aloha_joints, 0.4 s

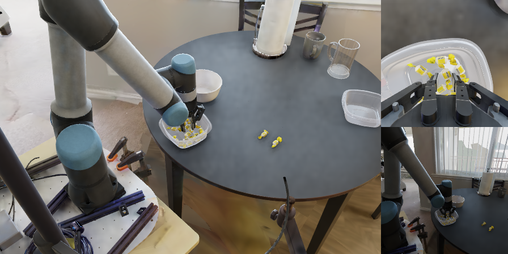R joints -200 -79 139 -153 -90 -84, 408 -6 23, 4 -2 -100, 90 -44 4, 28. Camera -208 -646 916, 49 50 -71, 71 -70 0
[-3.486, -1.377, 2.431, -2.669, -1.578, -1.462, 0.32]

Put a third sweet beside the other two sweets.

[-3.480, -1.376, 2.426, -2.658, -1.574, -1.499, 0.00]
